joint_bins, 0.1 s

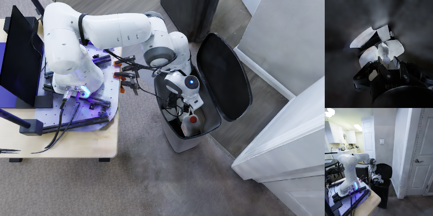R joints 10 93 -2 -85 42 178 -23, 472 -4 -366, 0 -3 -100, 14 99 -3, 51. Camera 336 -501 1206, 0 30 -96, 100 -1 0

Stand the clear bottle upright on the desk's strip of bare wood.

128 128 128 128 128 127 128 33
